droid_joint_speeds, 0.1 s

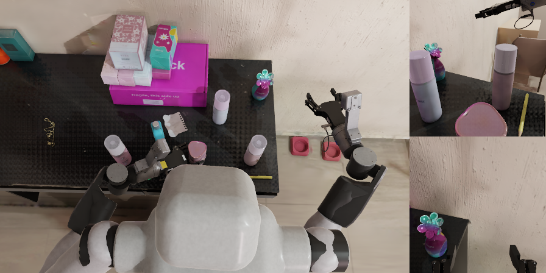R joints -5 11 35 -125 -2 46 49, 465 -341 220, 93 21 -29, 22 -97 2, 70. L joints 29 39 7 -128 -17 15 -38, 299 46 101, 42 -84 -35, -89 -45 0, 56. Camera -32 26 1107, 37 -1 -93, 2 -100 2

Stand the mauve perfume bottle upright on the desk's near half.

[0.00, 0.00, 0.00, 0.00, 0.00, 0.00, 0.00, 0.00, -0.03, -0.04, 0.10, 0.13, 0.07, -0.09, 0.02, 0.36]
